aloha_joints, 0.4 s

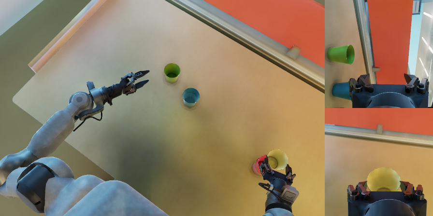R joints -74 6 19 123 87 -20 23, 505 -298 227, 74 19 -64, 25 -97 0, 75. L joints 82 -53 -40 -101 -121 27 4, 502 292 228, 90 -43 -9, 8 -4 100, 83. Camera 117 -59 1322, 27 19 -94, 58 -81 0
[1.429, -0.922, -0.693, -1.759, -2.113, 0.474, 0.062, 0.92, -1.291, 0.106, 0.331, 2.139, 1.511, -0.354, 0.403, 0.84]

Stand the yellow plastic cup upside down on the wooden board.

[1.398, -0.898, -0.632, -1.728, -2.208, 0.436, 0.077, 0.92, -1.290, 0.105, 0.329, 2.139, 1.512, -0.352, 0.403, 0.66]
